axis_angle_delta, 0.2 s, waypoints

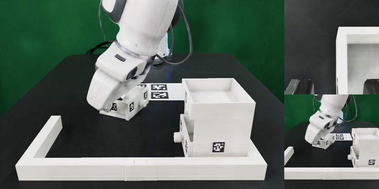R 449 -93 37, -19 -38 -91, -89 46 0, 30. Camera 1018 -33 296, -92 1 -39, 2 100 -2

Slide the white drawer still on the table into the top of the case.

gripper: 0.0
